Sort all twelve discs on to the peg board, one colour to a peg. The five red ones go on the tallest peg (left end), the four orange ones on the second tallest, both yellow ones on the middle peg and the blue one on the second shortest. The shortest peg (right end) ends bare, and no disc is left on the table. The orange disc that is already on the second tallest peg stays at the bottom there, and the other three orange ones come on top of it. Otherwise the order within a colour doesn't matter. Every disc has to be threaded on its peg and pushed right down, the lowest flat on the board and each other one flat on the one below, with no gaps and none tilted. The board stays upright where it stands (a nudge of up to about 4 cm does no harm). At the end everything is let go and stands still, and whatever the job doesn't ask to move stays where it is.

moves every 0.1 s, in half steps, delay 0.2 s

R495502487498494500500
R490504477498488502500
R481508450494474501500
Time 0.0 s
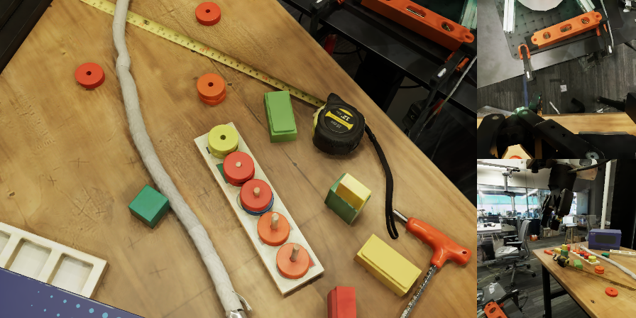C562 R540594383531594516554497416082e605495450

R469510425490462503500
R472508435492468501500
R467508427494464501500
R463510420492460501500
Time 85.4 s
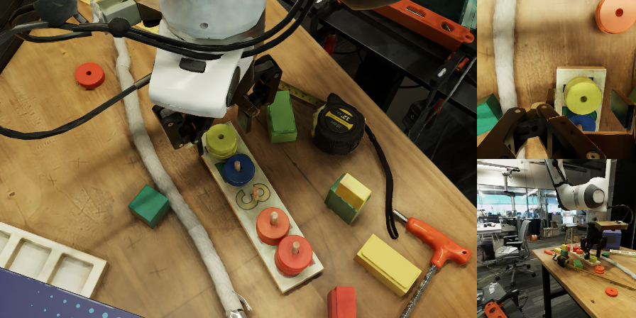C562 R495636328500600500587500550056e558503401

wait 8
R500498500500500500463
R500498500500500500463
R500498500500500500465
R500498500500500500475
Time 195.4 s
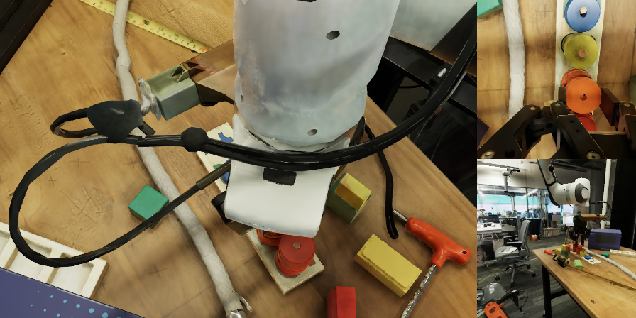C562 R510629301500600500586500551036e559506393

R498514500
R498508500
R498504500
R498504500
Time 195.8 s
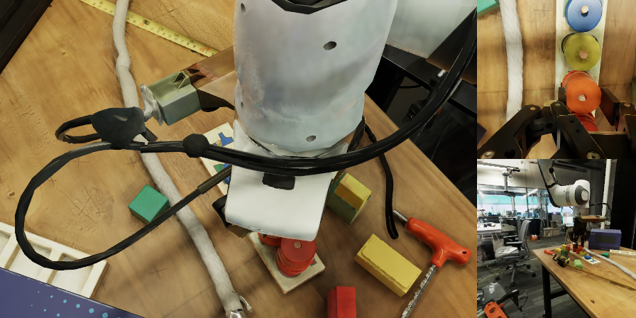C562 R510631301501600500586500551036e559507393

R498504500
R498504500
R498504500
R498504500
R498504500
R498504500
R498504500
R498504500
R498504500500500500521
R498504500500500500521
R498504500500500500520
R500500500500500500512
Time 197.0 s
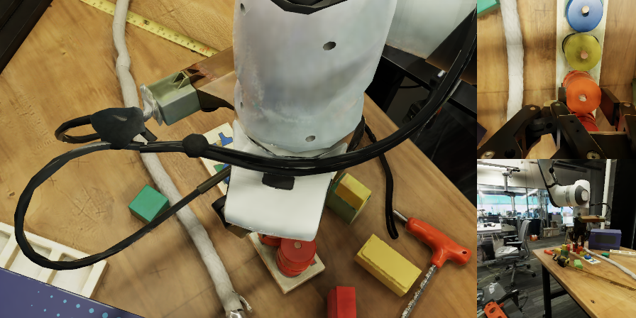C562 R510632301500600500586500551040e559507392

R502492498
R502486498
R502486498
R502486498
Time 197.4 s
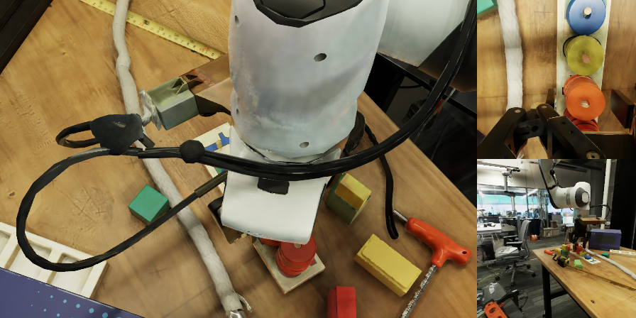C562 R510634301501600500586499551056e558508392

R502488500
R502490502
R502494504
R503498506
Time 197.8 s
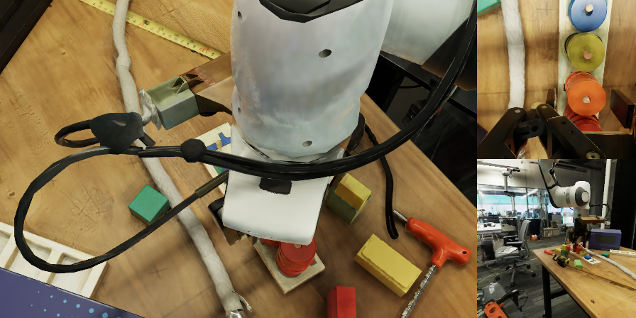C562 R510632300500600499586500551056e558507392

R503486506
R503474506
R503438506
R505408507
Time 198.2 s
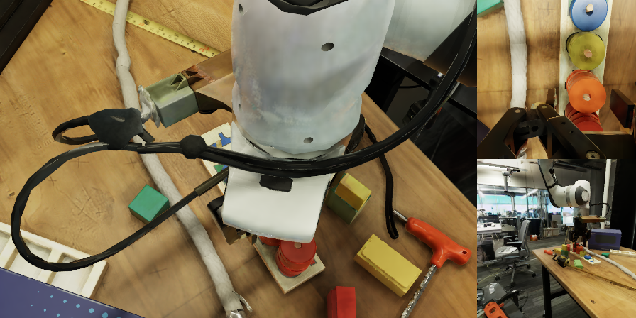C562 R510631300500600499586501551056e559507393

R517388516502500498519
R530382525500500498519
R535406529500500498523
R535434531500500498515
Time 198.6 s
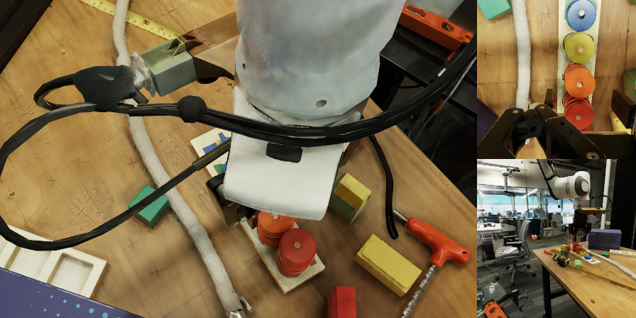C562 R510619301499600500586501551063e562503397

R528468527500500496506
R518494520
R511506513
R507510509
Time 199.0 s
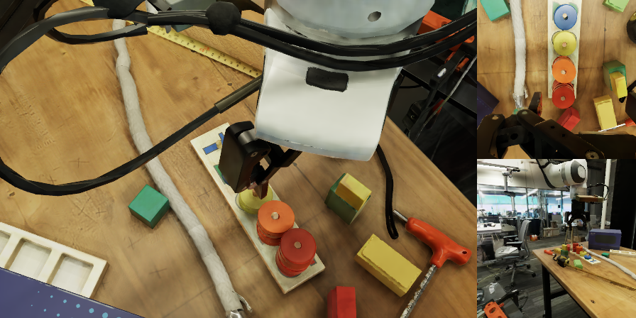C562 R514608304498600499586502551082e568499403

R505508507
R506506505
R504504504
hold
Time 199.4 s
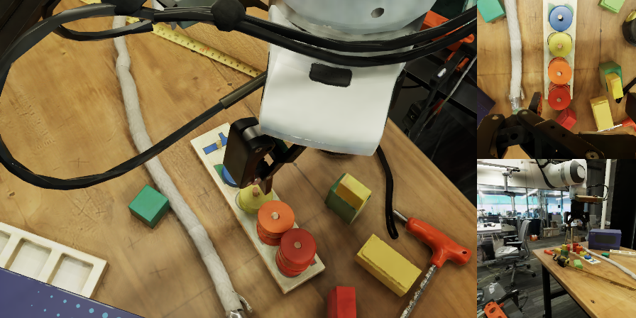C562 R514608305499600500586501551082e568499403

hold
hold
hold
hold
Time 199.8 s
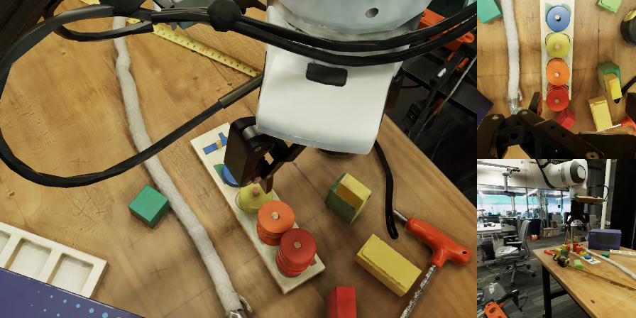C562 R515609305500600500586500550082e568499403

hold
hold
hold
hold
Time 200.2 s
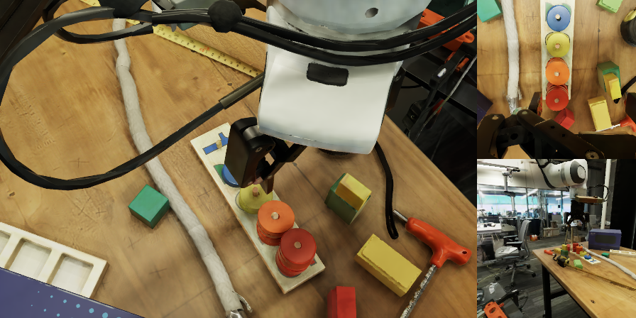C562 R515609305500600500586500551082e568499403

hold
hold
hold
hold
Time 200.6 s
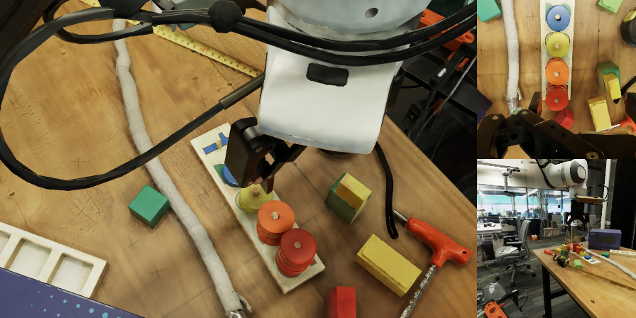C562 R515609305500600500586500551082e568499403

hold
hold
hold
hold
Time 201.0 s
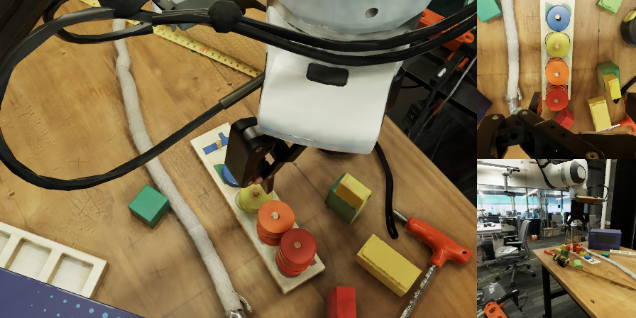C562 R515609305500600500586500551082e568499403

done
